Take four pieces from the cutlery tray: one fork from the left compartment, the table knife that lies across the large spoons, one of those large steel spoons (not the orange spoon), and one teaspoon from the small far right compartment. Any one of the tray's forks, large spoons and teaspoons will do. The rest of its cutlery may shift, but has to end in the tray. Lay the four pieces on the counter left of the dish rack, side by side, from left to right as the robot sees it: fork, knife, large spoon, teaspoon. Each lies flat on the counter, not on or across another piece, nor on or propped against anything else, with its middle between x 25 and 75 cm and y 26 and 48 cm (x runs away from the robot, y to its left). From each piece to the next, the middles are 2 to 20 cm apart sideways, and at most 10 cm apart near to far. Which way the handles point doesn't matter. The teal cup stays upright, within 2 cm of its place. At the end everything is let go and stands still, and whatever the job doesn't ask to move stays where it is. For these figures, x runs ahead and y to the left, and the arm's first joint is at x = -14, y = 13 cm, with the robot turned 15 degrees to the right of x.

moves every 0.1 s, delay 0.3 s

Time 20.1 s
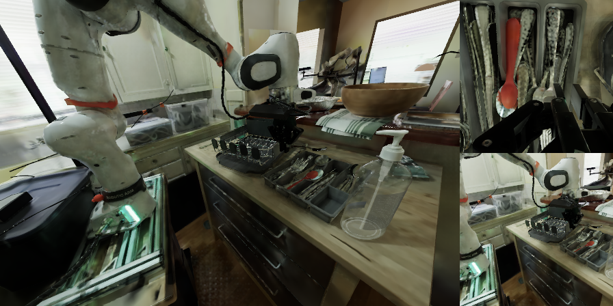C527 R546572377506600501442503581013e434454364

R516516509503498497500
R515511508503498497500
R515507508503498498500
R514506508503498498500
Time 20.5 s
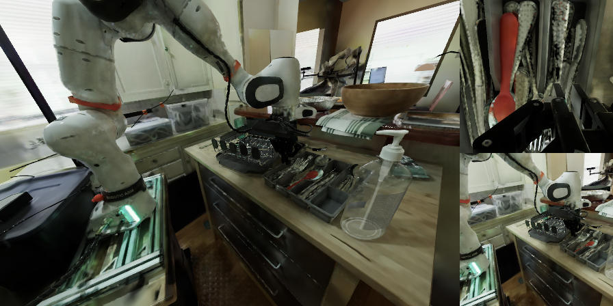C527 R548583377506600501441503581013e441458366

R514506508503498498500
R513506507503498498500
R513506507503498498500
R512506505502498498500
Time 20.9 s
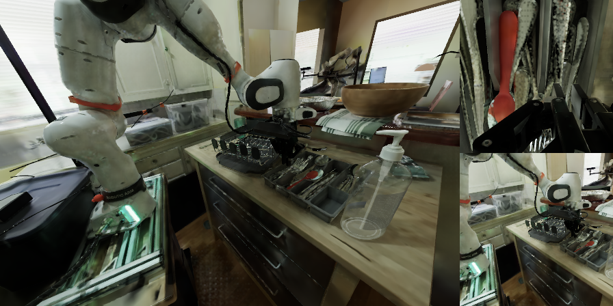C527 R548584378507600501441503581013e442458366

R509505503
R505503501
R502501500
hold
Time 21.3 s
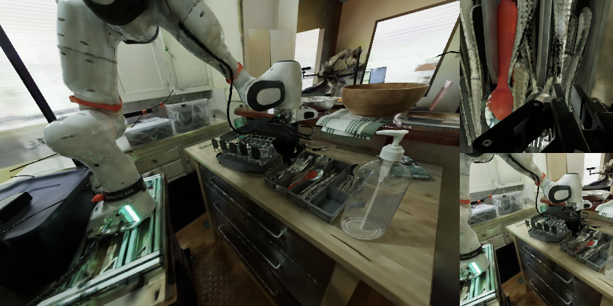C527 R550585379508600503440503580013e444459366

R499498499
R498498500
R498498500
R498498500
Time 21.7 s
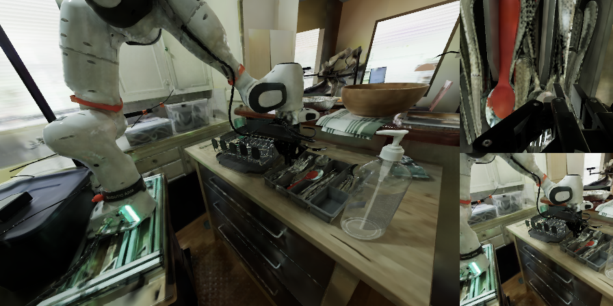C527 R552586379509600503440503580013e445460366

R498498500
R498498500
R498498500
R498498500
R498498500
R498498500
R497499500
R497500499
R497500499
R497501499
R497500500
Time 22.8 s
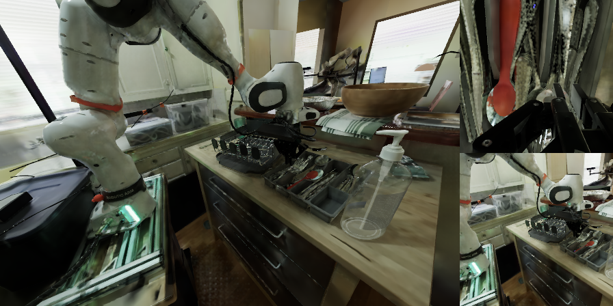C527 R552586379509600503440503580013e445460366

R498500500
hold
hold
hold
hold
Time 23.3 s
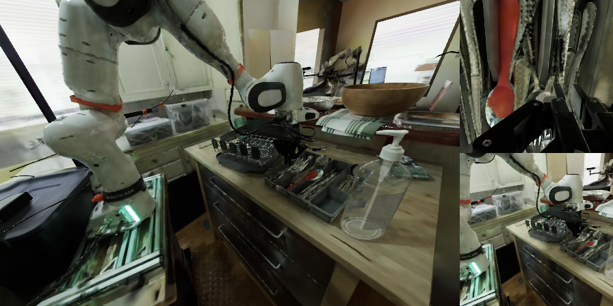C527 R551586379509600503440503580013e444460366

R500504500
R500507500
R501512500
R503516501
R505518501
R507520501
R508519501
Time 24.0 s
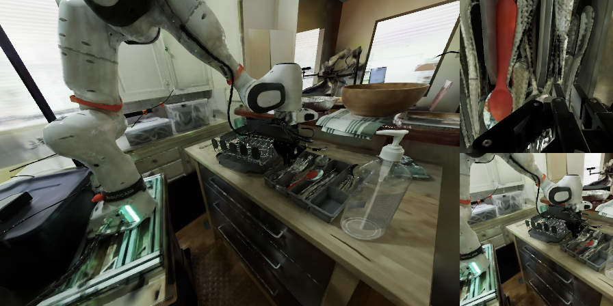C527 R550587379508600503440502580013e444460366

R508517501
R508514501
R508512501
R508510501
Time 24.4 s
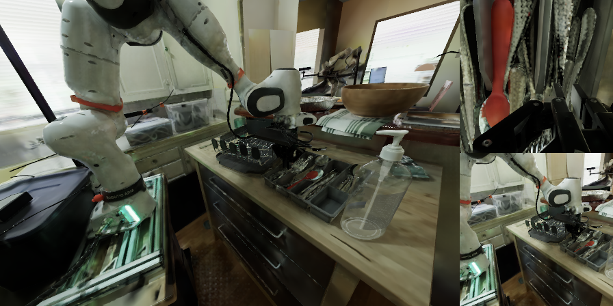C527 R550590379508600503440502580013e446461366

R508509501
R508509501
R508509501
R507508501
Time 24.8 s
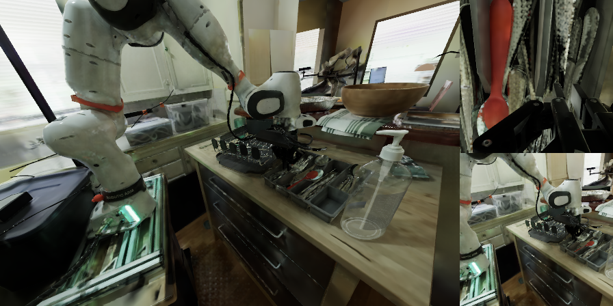C527 R550591379508600503440503580013e447462367

R506507501
R506505502
R505503501
R504501500
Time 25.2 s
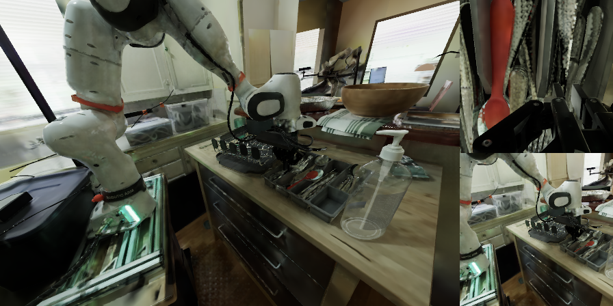C527 R550593379508600503440503580013e447462367

R502501500
hold
hold
hold
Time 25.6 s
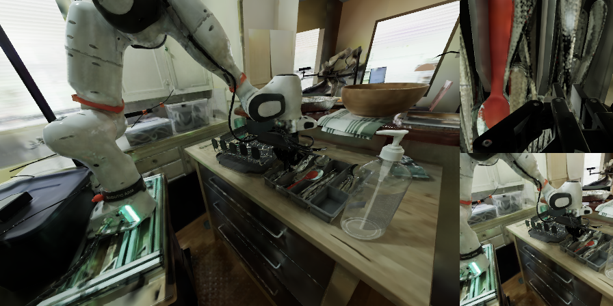C527 R552593380509600503440503580013e448463367

hold
R499501499500500501487
R499501499500500501487
R499501499500500501489
R498501500500500501492
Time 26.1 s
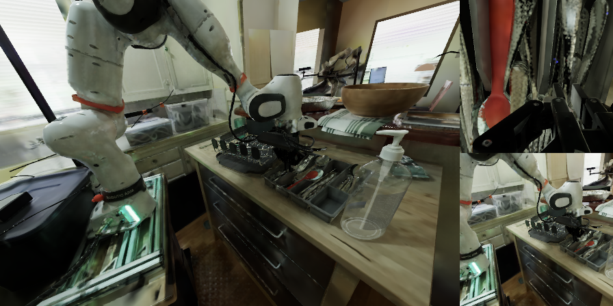C527 R552593380509600503440503580012e448463367

R498501500500500501492
R498501500500500501492
hold
R498501500
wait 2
R498499500
R499496500
R499489499
R499482499
R499473498
R498464498
R496461498
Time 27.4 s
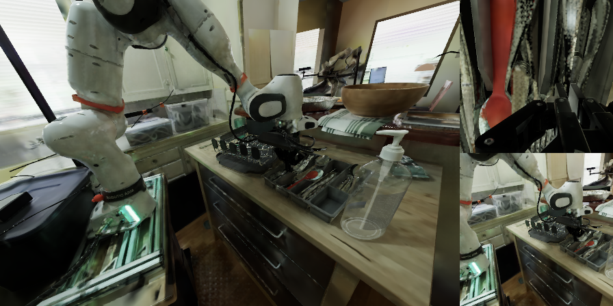C527 R552593380509600503440503580008e448463367

R493459497
R492464497
R491469496
R491475496
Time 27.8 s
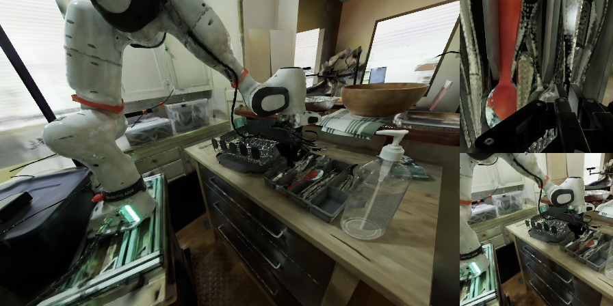C527 R554588380509600504440502580008e447462366

R491479496
R491483496
R491485496
R492485496
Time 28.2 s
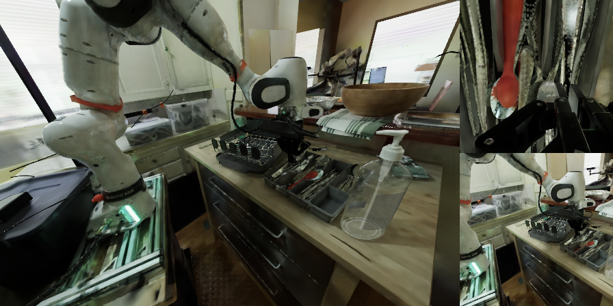C527 R554583380509600504440502580008e445460366

R492485496
R492485496
R493487495
R494490495
R494496496
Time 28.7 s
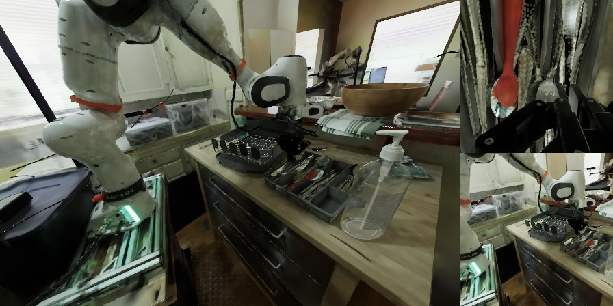C527 R554582380508600504440501580008e444460366

R495501497
R497503499
R499503500
R501502501
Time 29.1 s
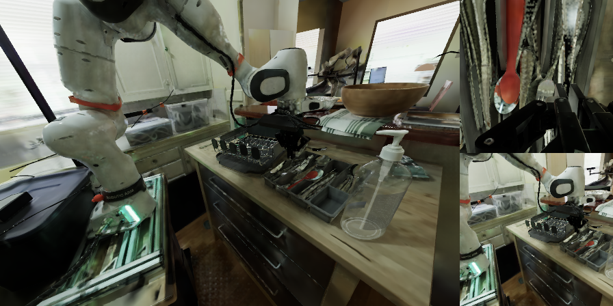C527 R552578379508600504440502580008e442458365

R503500501
R503500502
R503500501
R503500501
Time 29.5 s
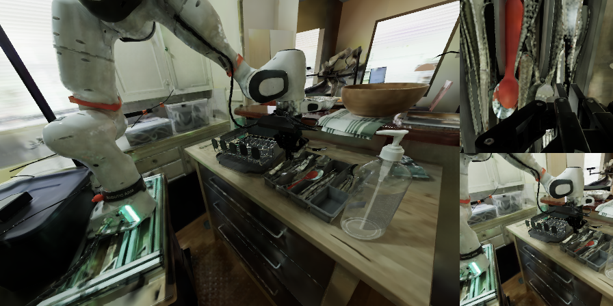C527 R551579378507600503440502580008e442458365

R503500501
R503500500
R502500500
hold
hold
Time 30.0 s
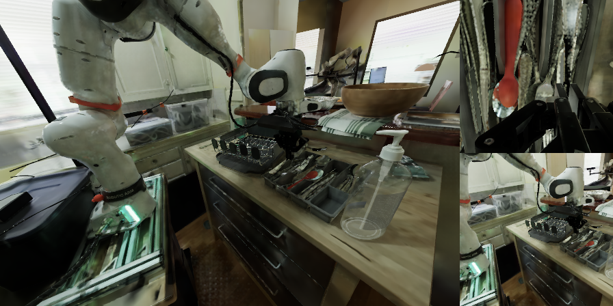C527 R552579379508600503440502580008e442458365

hold
R500491500
R499481499
R495460502
R489443505499500501492
R474433521
R461431537499499503492
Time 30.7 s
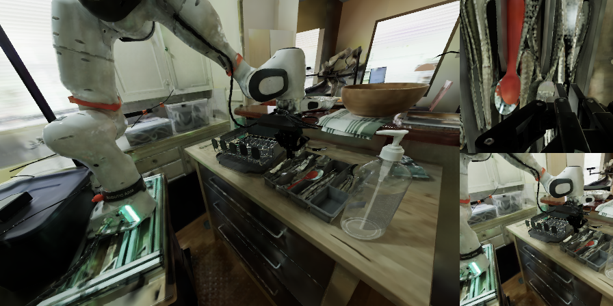C527 R552577379509600503440503580008e440457365

R448449556499499504492
R439468567499499504492
R435487573499499504492
R434498573499500504492
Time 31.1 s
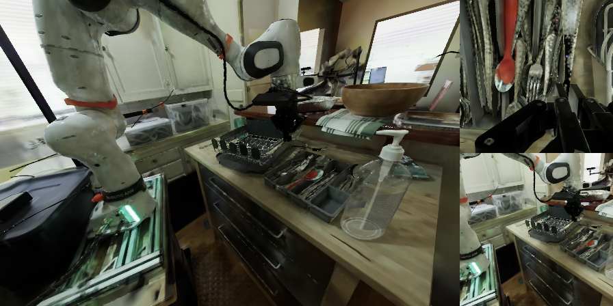C527 R548559385509600502440504580008e431452365

R435501571498500504492
R437500570498500503492
R438499569498500503492
R439498569498500503492
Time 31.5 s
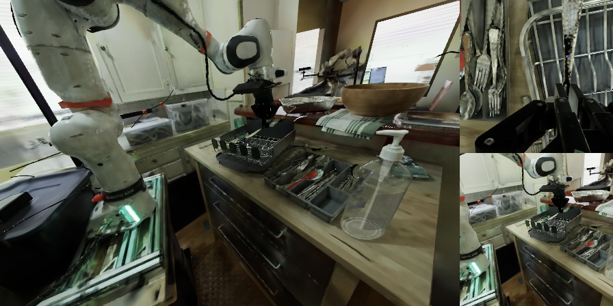C527 R530553412507600502439503580008e420448367

R440498568498500503492
R441497568498500503492
R442498569497500503492
R444497569497500503492
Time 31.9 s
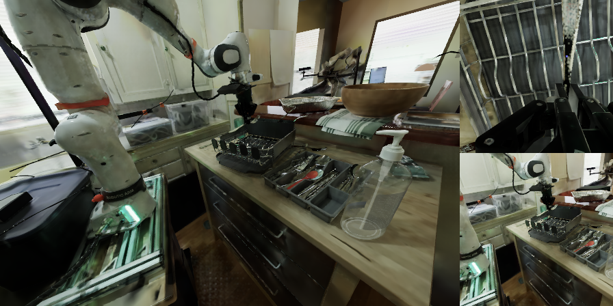C527 R514554433506600501439503579008e416448370

R446497572497500503492
R449499574497500504492
R451501576497500504492
R452502578497500504492
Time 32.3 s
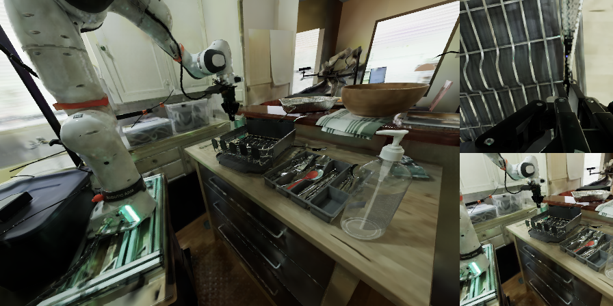C527 R496553455505600500439503579008e414448373

R452503580497500504492
R452504581497500505492
R454517578497501505492
R457529576497501504492
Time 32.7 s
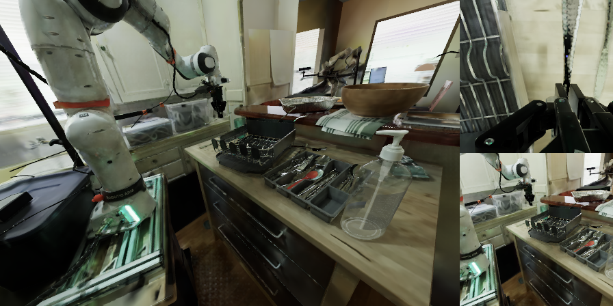C527 R479552477504600499438503579008e415450381

R468554560497501504492
R477574547497501504492
R490582530498501504492
R499582519500501503492
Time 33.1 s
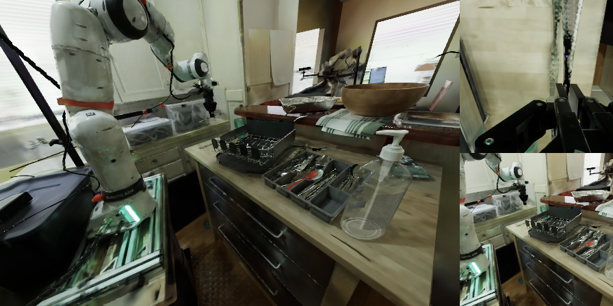C527 R464556499503600499438503579008e420456392

R503570511
R504558507
R503544504
R501534503
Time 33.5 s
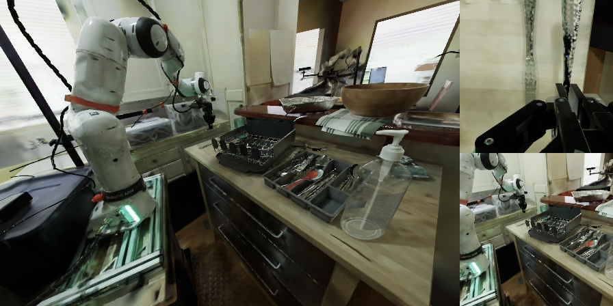C527 R459579508501600497438503579008e426465404

R501525502
R501520502
R501514502
R501511501
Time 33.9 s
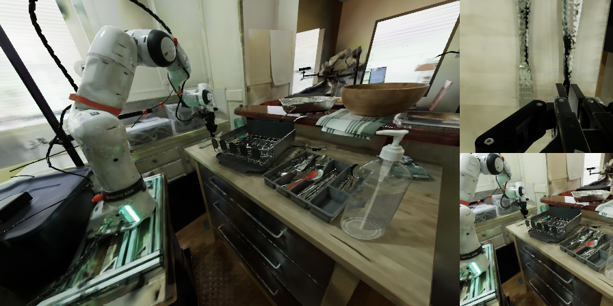C527 R459593508501600497438503579008e430471408

R501508501
R501507501
R501506501499500501514
R501505501499500501514
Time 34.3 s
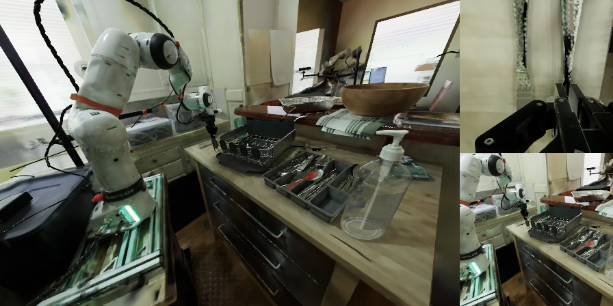C527 R459597509501600497438503579008e430473410

R501505501499500501514
R502504501499500501506
R502504501
R502504501
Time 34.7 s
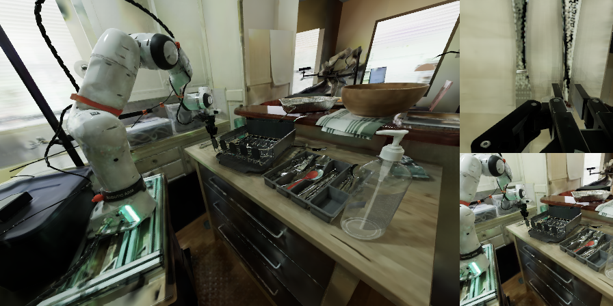C527 R459597509501600497438503579019e430473410

R501503501
hold
hold
hold
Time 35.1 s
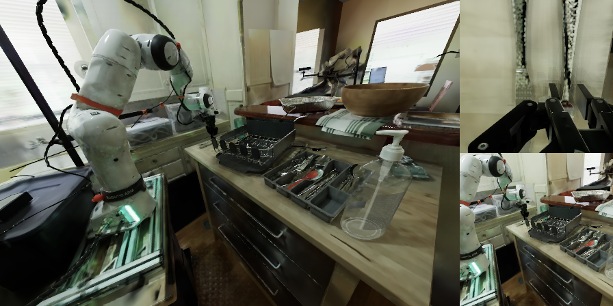C527 R459598509500600497439503579022e431474410

R499498498
R499499499
hold
hold
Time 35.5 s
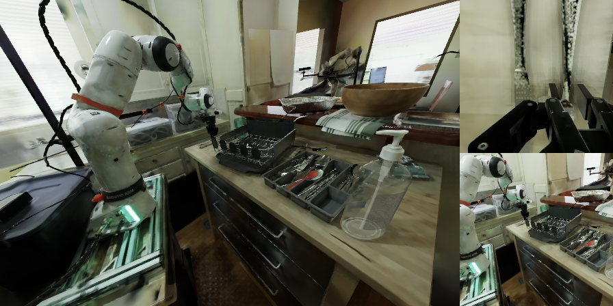C527 R460599509500600497439503579022e431475411

hold
R499489499
R498479498501500500500
R496458497501501499500
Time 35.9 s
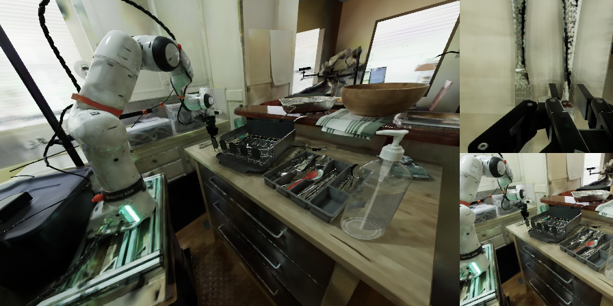C527 R460599509500600496438503579022e431474411

R493439495
R493418489502502500500
R493405484502502500500
R507409467502502500500
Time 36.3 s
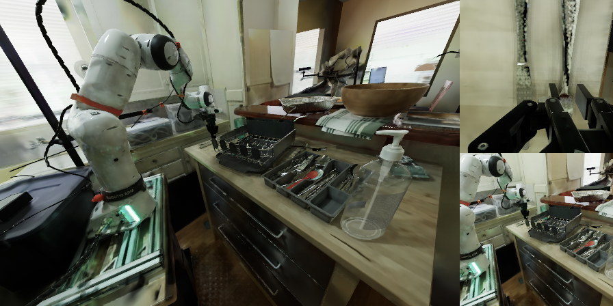C527 R460594510501600496438504579022e430472409

R520418452502502500500
R537446435502502500500
R548470424502502500500
R554489418
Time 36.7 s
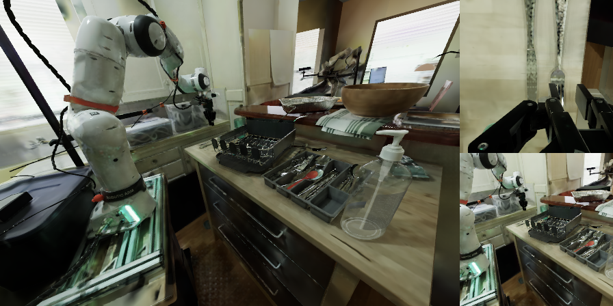C527 R461568507503600498439503579022e424463401

R556499417502502499500
R556502421504502499500
R555502424505502498500
R554501425505502498494
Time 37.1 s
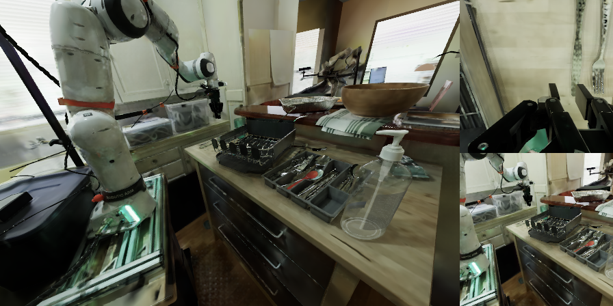C527 R478556488503600498441504580022e421454388

R555499426505502498494
R555499428505502497495
R556499429505502497500
R556499430505502497500
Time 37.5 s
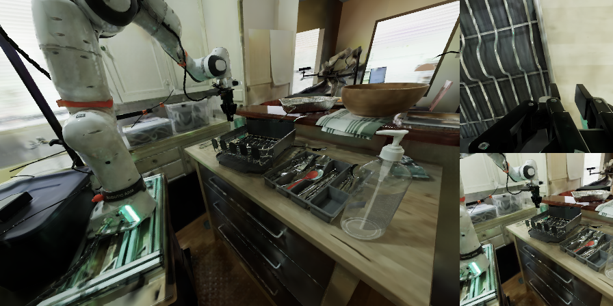C527 R498557465504600499442503582019e421451380

R556499431505501497500
R557499432504501497500
R558500433504501497500
R561500435504502497500
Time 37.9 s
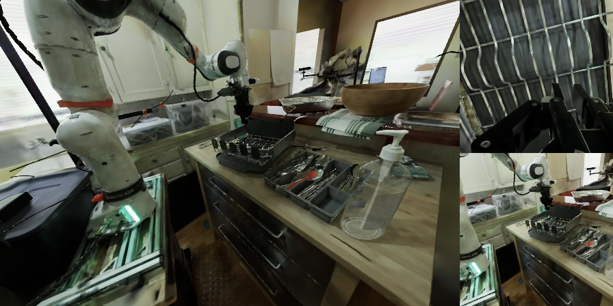C527 R517557442505600500444503583016e423450374

R565501438505502497500
R568503439505502497500
R571505439505501498500
R572507439504501498500
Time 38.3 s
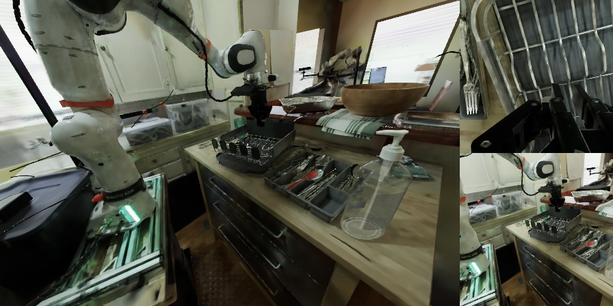C527 R534556419507600501445503584016e427451370

R573509439504501498500
R570525444503501499500
R566539448
R554554464
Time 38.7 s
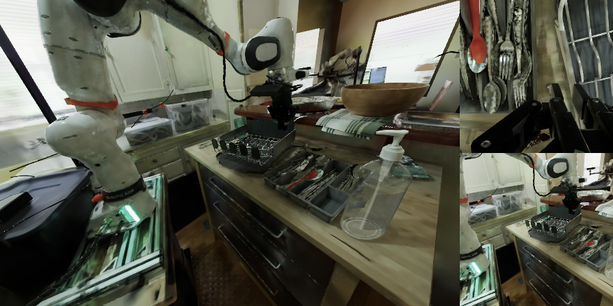C527 R553556398509599504446502584016e435455367

R543563477
R532559492
R525551499503500498500
R519536503503501497500
